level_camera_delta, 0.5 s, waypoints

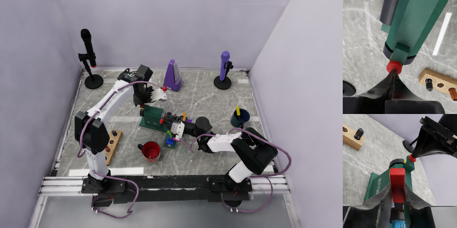R -9 792 426, -97 -2 24, 19 -68 71, 19. L -119 795 527, 24 95 19, 9 18 -98, 0. Camera 978, 3 86 51, 100 -3 0

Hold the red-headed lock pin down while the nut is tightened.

R507487515474500504481 L498510495495500502500
